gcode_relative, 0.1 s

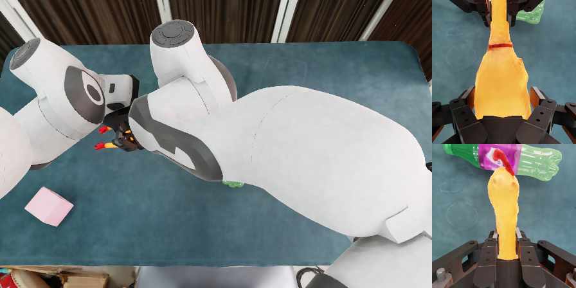R 480 110 161, -2 0 -100, -100 -9 1, 19. L 463 223 162, 4 -39 -92, -100 -9 -1, 72. Camera 133 11 875, 39 4 -92, 7 -100 -1

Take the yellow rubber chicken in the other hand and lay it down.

T1 G91 G1 X0.1 Y0.6 Z0.9 A0.0 B0.0 C0.0 S0.1
T2 G91 G1 X0.0 Y0.0 Z0.0 A0.1 B0.3 C0.1 S31.4
